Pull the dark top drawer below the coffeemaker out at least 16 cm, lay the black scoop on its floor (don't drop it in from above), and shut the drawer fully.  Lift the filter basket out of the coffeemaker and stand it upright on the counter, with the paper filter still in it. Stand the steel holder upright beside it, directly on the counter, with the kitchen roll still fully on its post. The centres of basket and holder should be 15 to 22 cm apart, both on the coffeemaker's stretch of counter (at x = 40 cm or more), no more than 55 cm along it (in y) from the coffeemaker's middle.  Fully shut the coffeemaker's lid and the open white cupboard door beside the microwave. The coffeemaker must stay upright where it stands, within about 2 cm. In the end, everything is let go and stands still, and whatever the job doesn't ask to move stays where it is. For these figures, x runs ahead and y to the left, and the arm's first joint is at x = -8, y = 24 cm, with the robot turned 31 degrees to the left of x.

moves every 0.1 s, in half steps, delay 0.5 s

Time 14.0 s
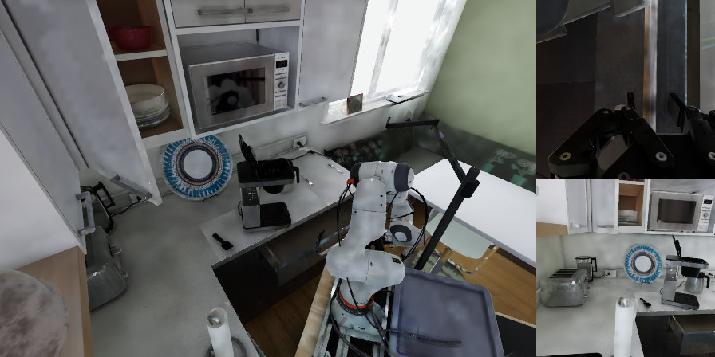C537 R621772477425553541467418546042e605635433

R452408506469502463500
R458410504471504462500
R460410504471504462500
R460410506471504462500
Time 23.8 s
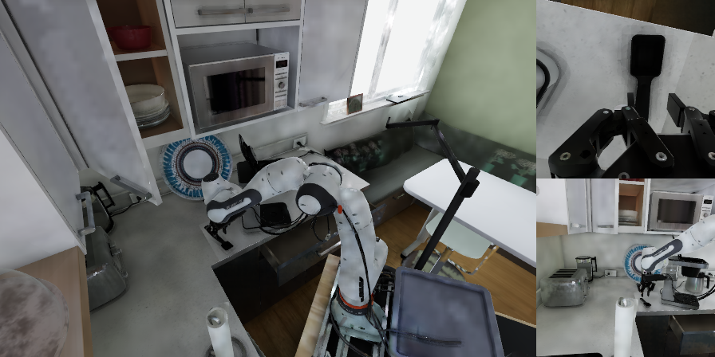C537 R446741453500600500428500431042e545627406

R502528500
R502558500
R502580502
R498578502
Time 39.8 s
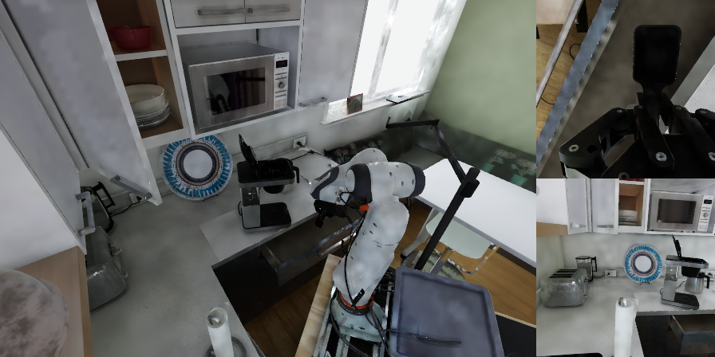C537 R576750492484598509413482545021e588613396

R500506500
R500506498
R500504498
R500504498
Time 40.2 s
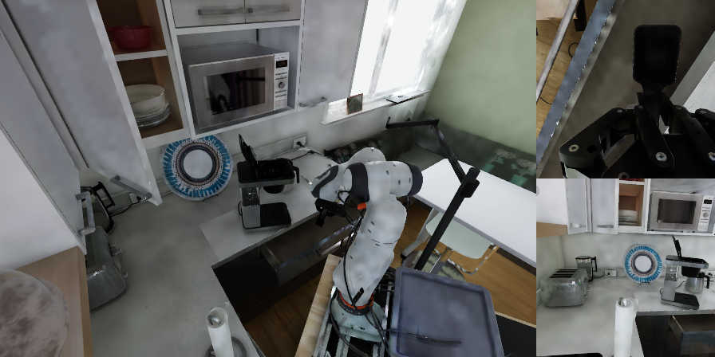C537 R577751494484598509413481547021e587613397

hold
hold
hold
hold
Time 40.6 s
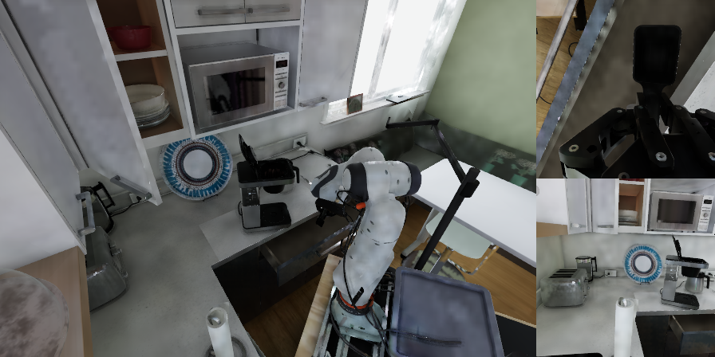C537 R577751494484598509414482547021e587613398

hold
R500530500
R498560500
R500574500
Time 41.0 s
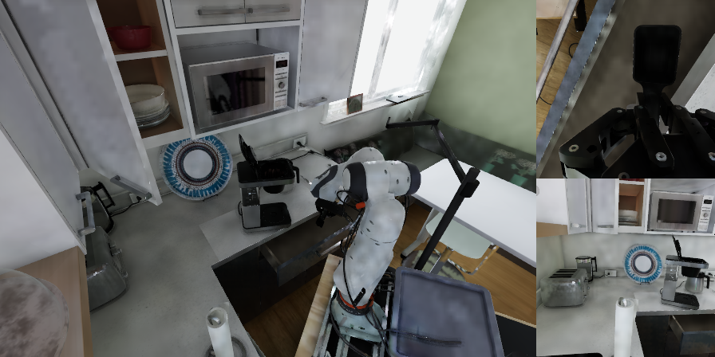C537 R577752494484598509414482547021e586613399

R501590506502492496490
R495598516502484496490
R492588523502480498490
R494590525502472498490
R498588526504466498490
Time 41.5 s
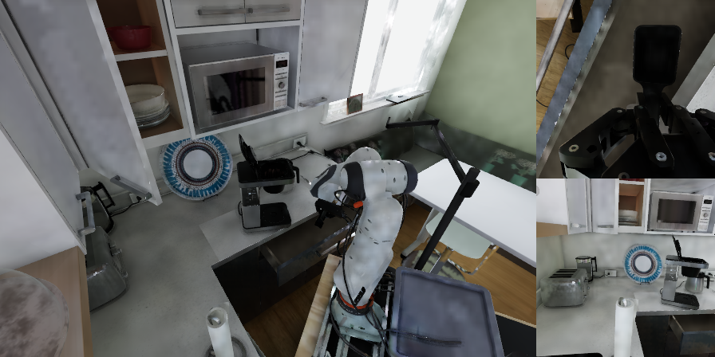C537 R577758494481598509414479547021e581615404

R500594522506462499490
R502594518506462499490
R503588514504466502490
R503568514502476500490
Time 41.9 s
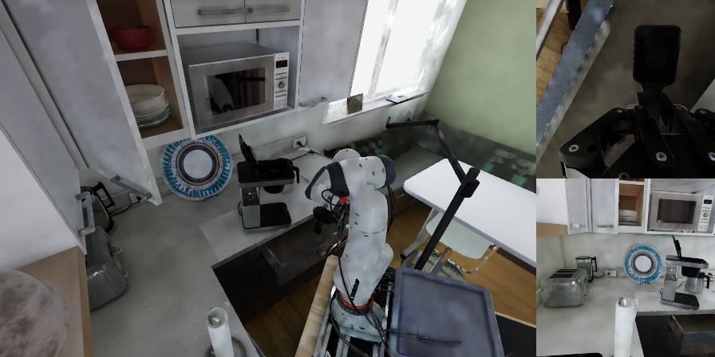C537 R575770495481598509409479536021e573621414

R503556514502486500490
R499544512502494502490
R499538510
R501534508
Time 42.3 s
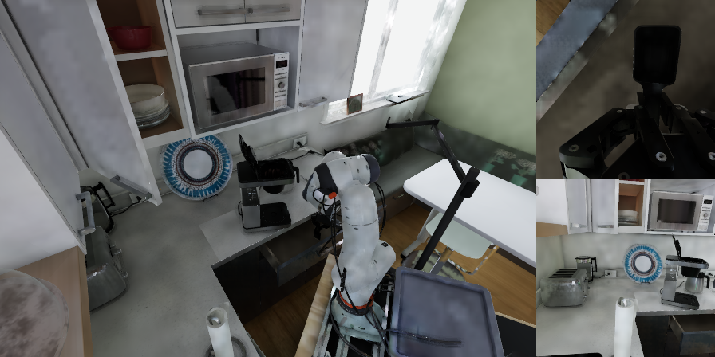C537 R574783496479598507404478518021e568627424

R503528508
R503526506
R501522506
R501520506
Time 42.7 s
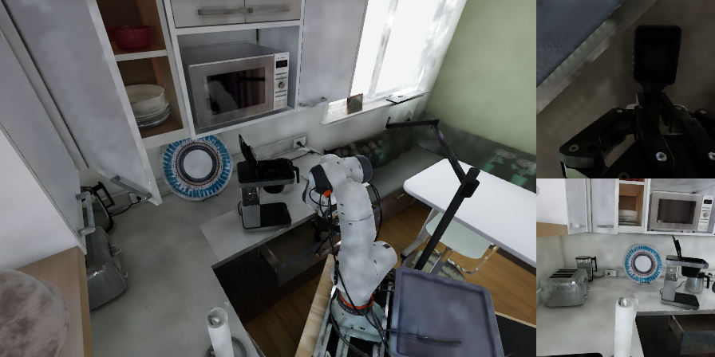C537 R574789497478597506403478514021e567632430

R501520506
R502518504
R502518502
R504516500
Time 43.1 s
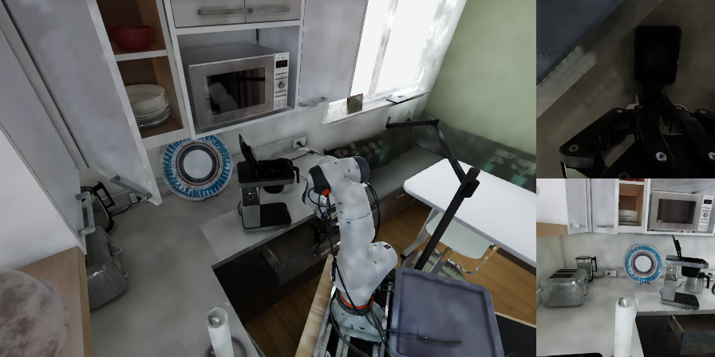C537 R574792497478597506403478513021e566635433

R504516500
R504516500
R504514500
R504514500
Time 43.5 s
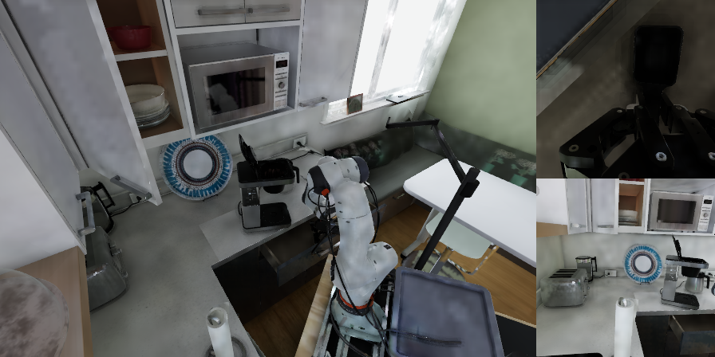C537 R574793498478597507404477513021e567635434

R504514500
R504514500
R504514500
R504514498
R504512498
R504510498
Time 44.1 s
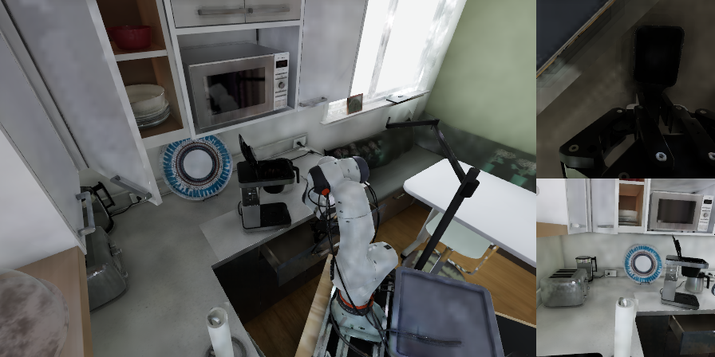C537 R574793498478597507404477514021e567635434

R504508496
R504508496
R504502496498500498514
R504494496498500498512
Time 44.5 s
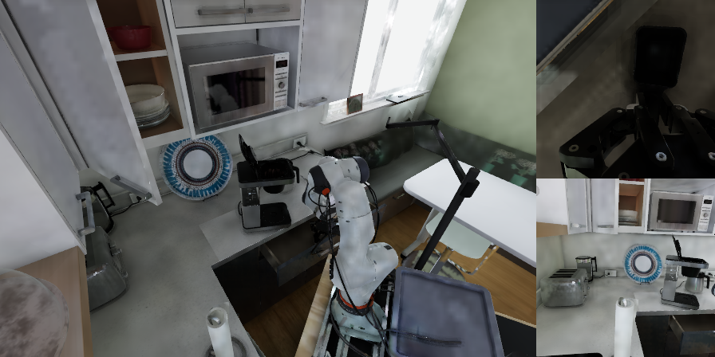C537 R574794498478597507404477514021e567636434

R503482494498500498512
R505468493500500498505
R509450487500502498500
R512434481498504500500
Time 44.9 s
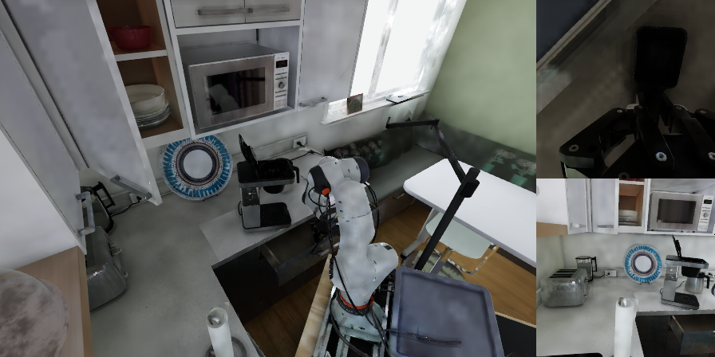C537 R574794498478597507404477514021e567636435

R512416473498512500500
R507404467496520500500
R500388460494532501500
R498378456492542501500
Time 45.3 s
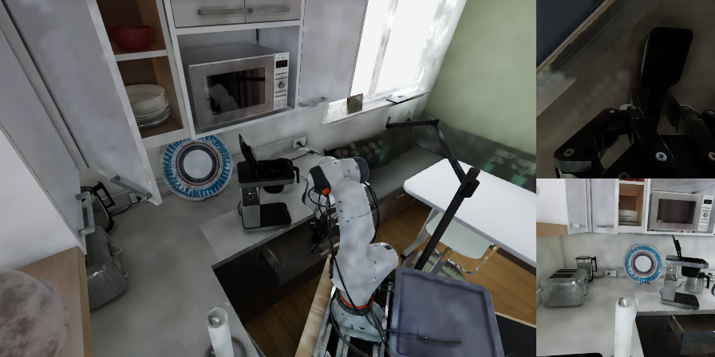C537 R575794499478597507403478513033e568635434

R512362451492538503491
R525352448492532505491
R542378436494512503486
R553408421496494502493
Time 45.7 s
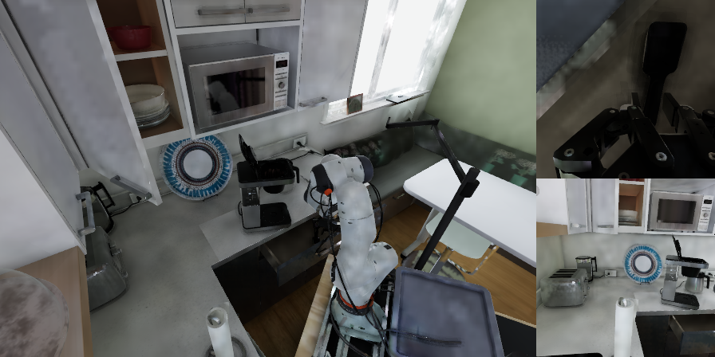C537 R579783499482598509405480522032e570629426

R545442418496486502494
R544468412494480501494
R548482413496474498494
R557488415496470496494
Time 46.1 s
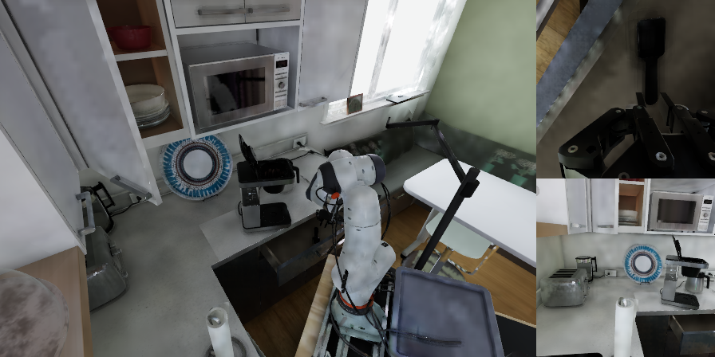C537 R585768499487599511407484534021e574621416

R565490418500466496494
R569490419502464496494
R567490422502464496500
R562504428504466496500
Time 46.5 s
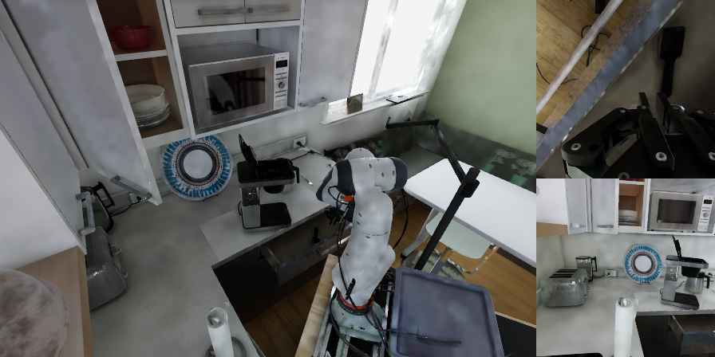C537 R596762490490599509403488523010e584615406

R558518433504466496500
R545544446504474498500
R534566457500484500490
R529578467498492500497
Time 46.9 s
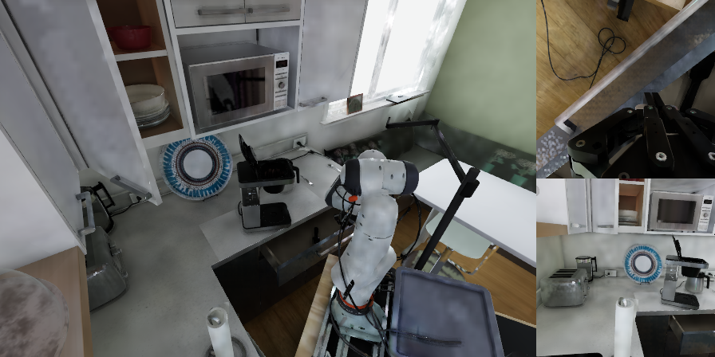C537 R608763482494600507401494509004e588614403

R525590484496494498497
R522594500498496498500
R508572519500496500500
R495550533504494502500
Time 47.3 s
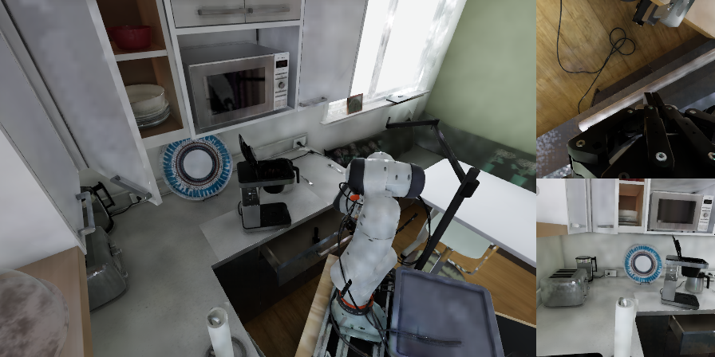C537 R617767476494599509400494496004e589615404

R485524537506494503500
R481506538509496505500
R470496551513496507500
R458490568517494509500
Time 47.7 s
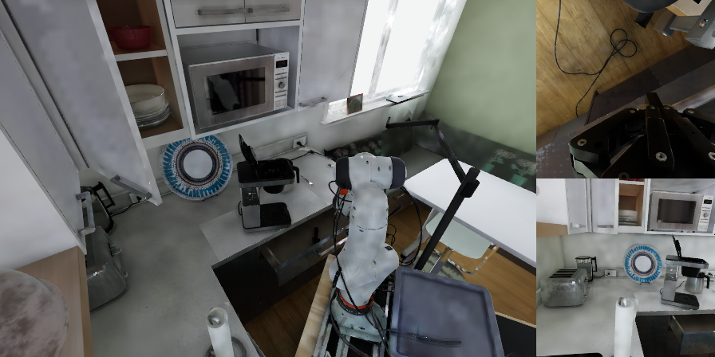C537 R619780474495599509400495494000e583621418

R444488589521492510500
R433488606523490512500
R426486615523490514500
R424486617523490514500
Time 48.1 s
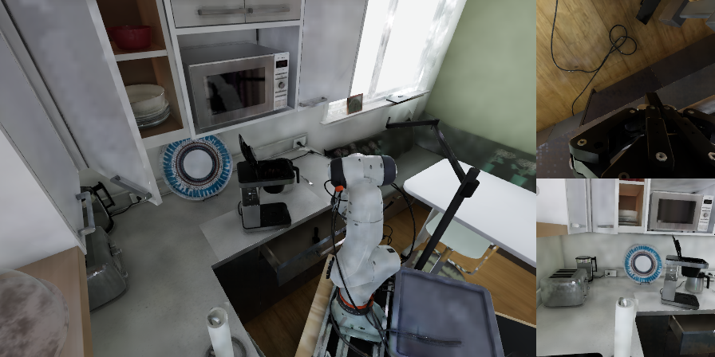C537 R618783478494599511401495491000e583625424

R424486615523490514500
R426486613524488516500
R428484611524488516500
R427484607522488518500
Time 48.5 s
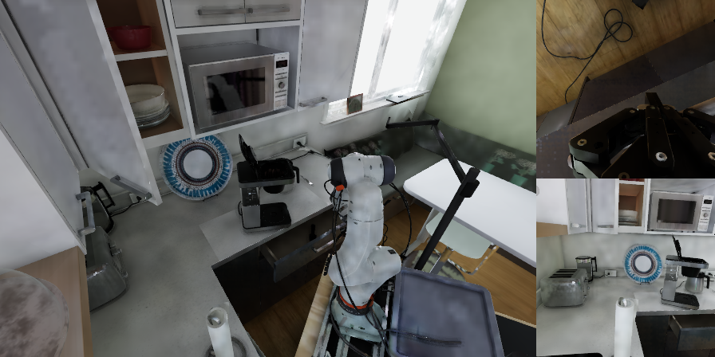C537 R612784487490598519401492487000e582626427

R433484600522490518500
R438484592520492516500
R449484575517492514500
R456484564513494511500
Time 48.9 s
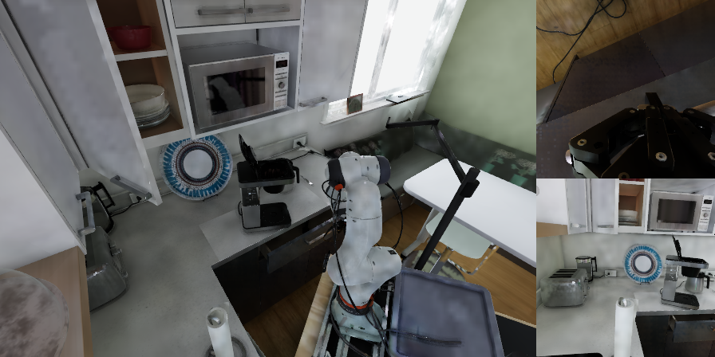C537 R604784500486595527402491481000e581629430

R461484556509496509500
R466484549507496509500
R472484541507498507500
R473484537505498508500
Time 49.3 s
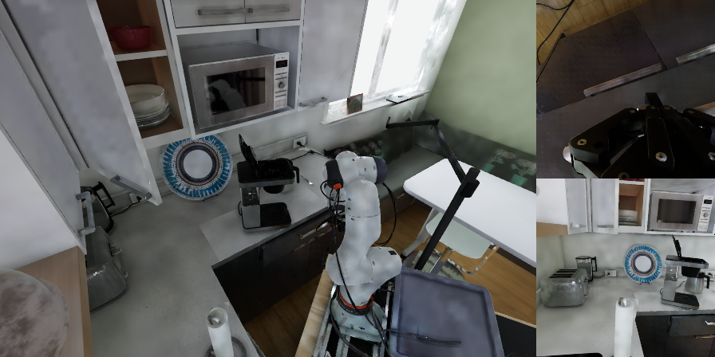C537 R597784511480592534403488477000e580632434

R473482537505500508500
R473482537505500508500
R471482539505500508500
R470480541505500508500
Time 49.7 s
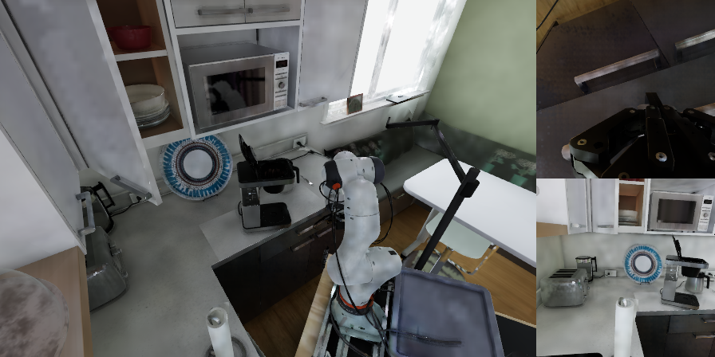C537 R593784516479591535404487475000e580634435

R473480537505500508500
R475480532505500508500
R478480528505502508500
R480480524503502508500
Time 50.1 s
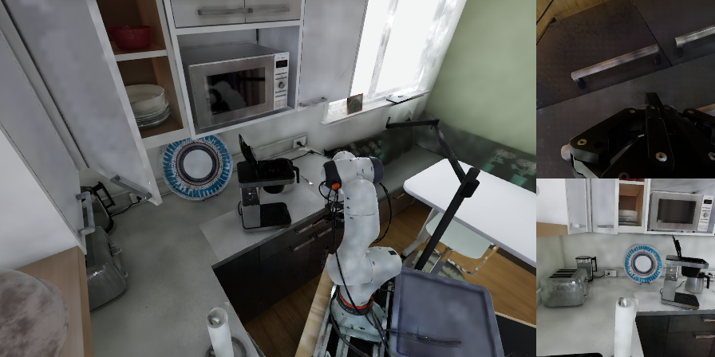C537 R592784517478591536404487474000e580634436

R482480524503502508500
R482480522503502508500
R482480522503502508500
R482480522503500508500
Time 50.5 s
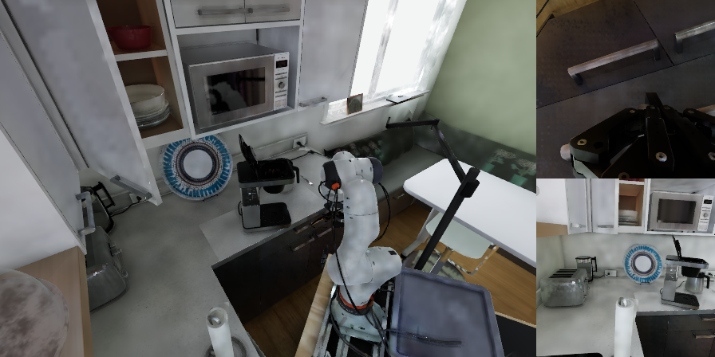C537 R591784519478590536405487473000e579635437

R482480522503500506500
R498468498503500506500
R512456475503500506500
R526446453503500506500
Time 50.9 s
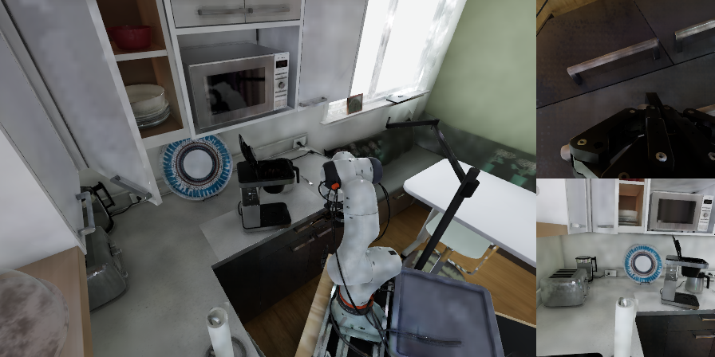C537 R592784519478590537404487474000e580634435

R530428437503498506500
R527416425500494504500
R504380429498484500514
R478350436494476497505
R467374447494482499507
R451362446492482497500
R448366440490480495500
R459394443488484495500
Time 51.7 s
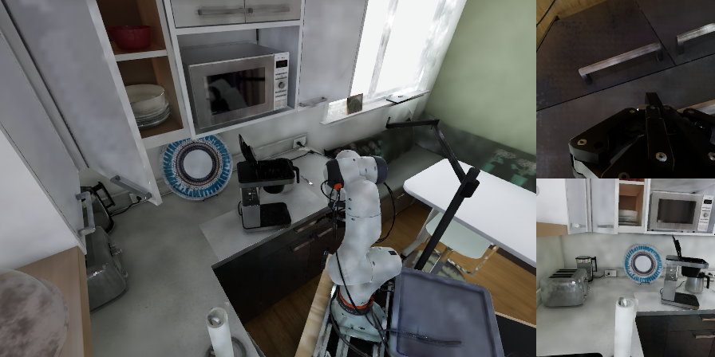C537 R597777514479591537405488473003e581629429

R455378442488484495505
R454368438488480495505
R452350438485476491508
R448338438485476491500
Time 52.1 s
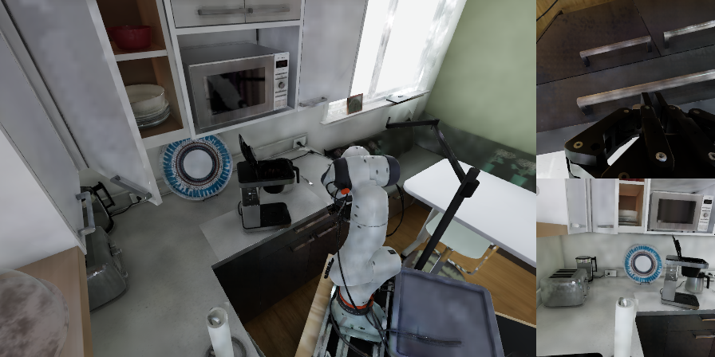C537 R593756513480593531408493461010e584619413

R444334441485476489508
R441336449485476487500
R436344458485476485505
R435352466484478483500
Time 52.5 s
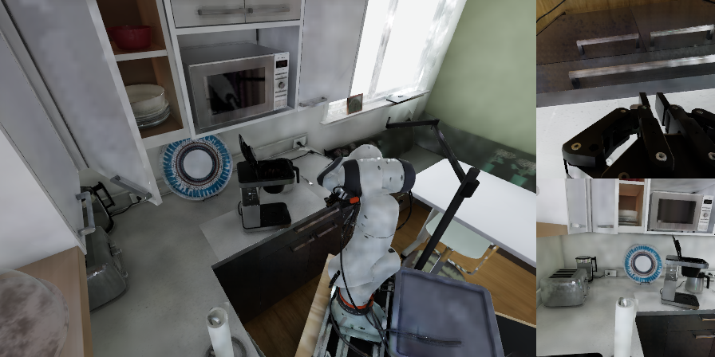C537 R587741511481595525412495452015e587614399

R429360474486480483500
R424366481486482481500
R420372485486482481500
R417374491486482481500
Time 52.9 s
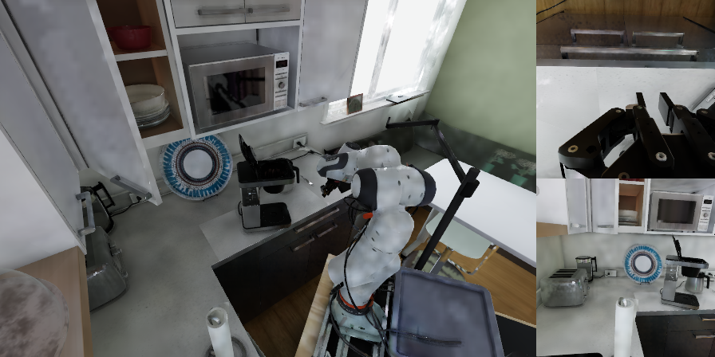C537 R576713506483597517421497439024e590611384

R417376497486484479500
R418380505486484479500
R417384512486484477500
R415386516486484477500
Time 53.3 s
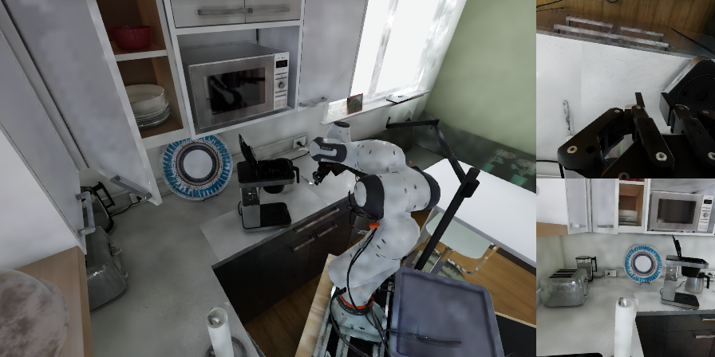C537 R563695505486598512428498431025e589611380

R419408519488490479500
R426430521490494481500
R438450522492498483500
R465468517495502484500
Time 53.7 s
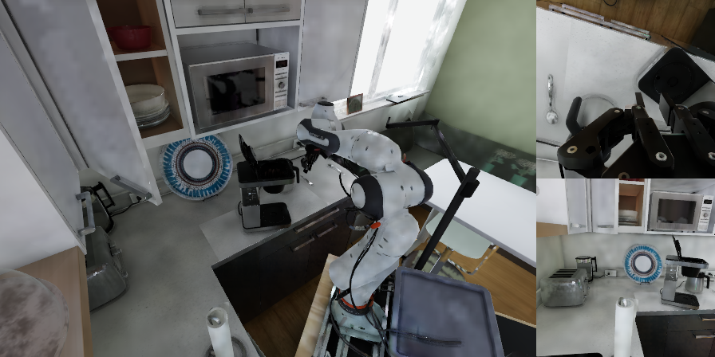C537 R546674504491599505438498422025e585611386

R473480514497506486500
R479488510497508488500
R478492506497508488500
R480494504497506488500
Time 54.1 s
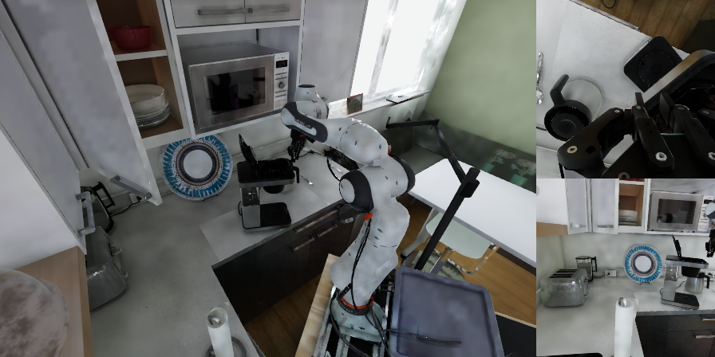C537 R531664506494600502444498418025e580613395

R486494501499506488500
R492494501499508490500
R498492500499508490500
R500492498499508490500
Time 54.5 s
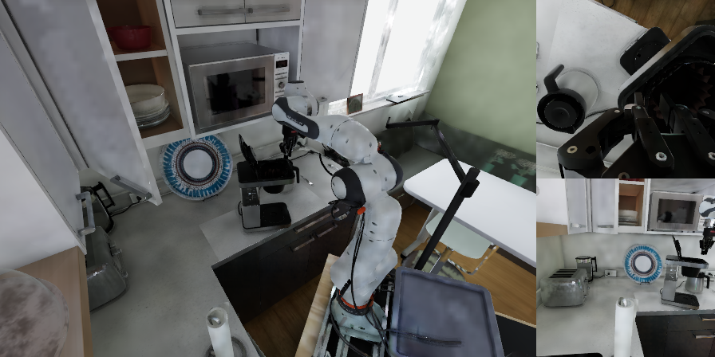C537 R525663508495600501444498417025e577614400

R500492498499508490500
R500492498499506490500
R504494498499506490500
R510494497499506490500
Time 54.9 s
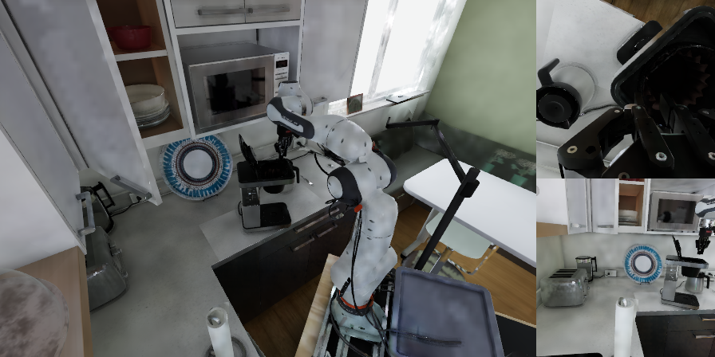C537 R520663509495600500444498417025e574615403

R516494497499508490500
R518492494499508490500
R520492494499508490500
R520492494499508490500
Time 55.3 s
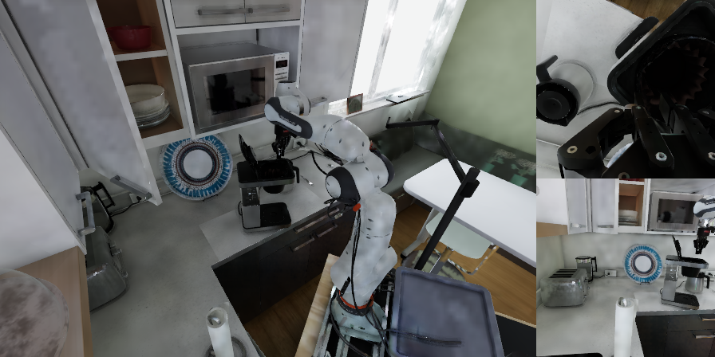C537 R518663509495600501444498417025e574616404

R516494497499506490500
R510496497499504494500
R504498500
hold
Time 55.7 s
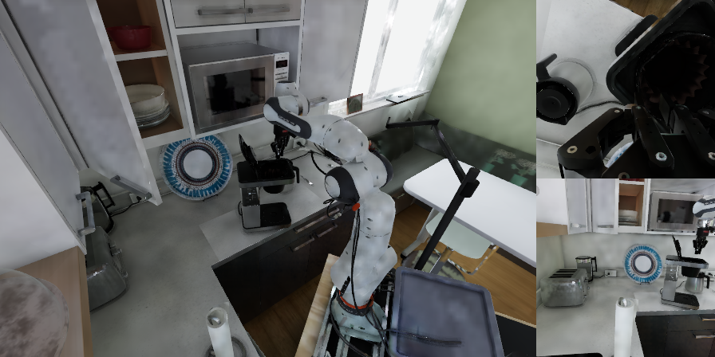C537 R518663509496600500443498418025e573616404

hold
hold
hold
hold
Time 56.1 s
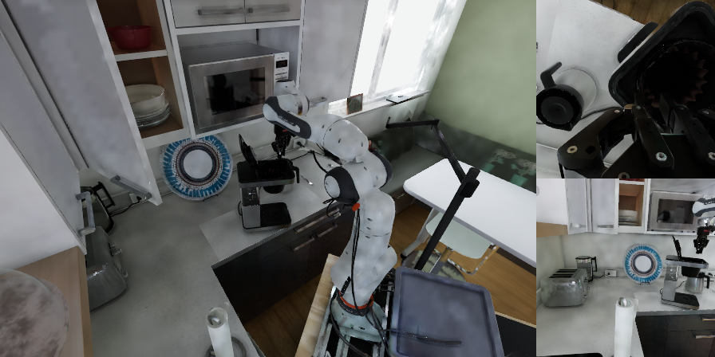C537 R519662509500600500441500419025e573616404

R502530502
R505560506
R505576506
R503576506
R502568504
R502558500
R502552498
